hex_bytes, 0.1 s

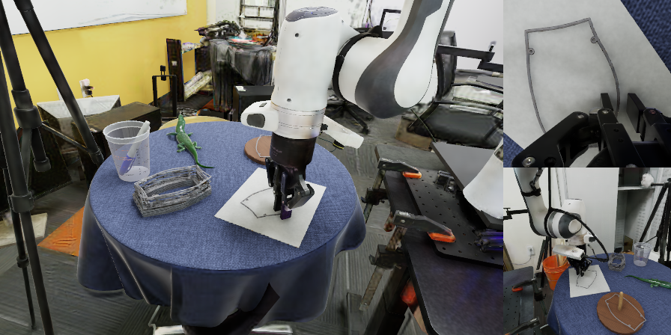R 82 364 453, 0 100 0, 41 0 -91, 23. Camera 378, 3 52 86, 100 -6 0

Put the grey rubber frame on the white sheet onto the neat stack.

7FF7F67FE804804808FFF
